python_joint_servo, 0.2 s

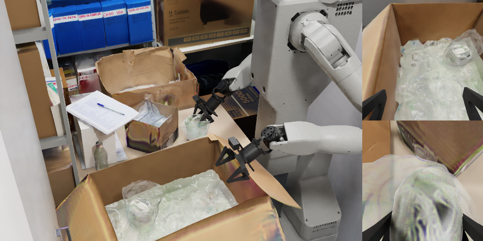R joints 27 -32 25 125 -41 -35 -39, 358 -152 119, 68 6 -73, 9 -100 1, 65. L joints -37 39 17 -131 52 34 -22, 436 405 301, 86 8 -50, 9 -100 1, 89. Camera 905 1509 1391, -22 -78 -59, -96 27 0
right.servo_j([0.469, -0.550, 0.432, 2.176, -0.711, -0.618, -0.686])
right.gripper.move(0.065)
left.servo_j([-0.639, 0.672, 0.301, -2.292, 0.915, 0.589, -0.392])
left.gripper.move(0.089)

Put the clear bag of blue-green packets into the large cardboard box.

right.servo_j([0.458, -0.541, 0.399, 2.292, -0.748, -0.726, -0.728])
right.gripper.move(0.039)
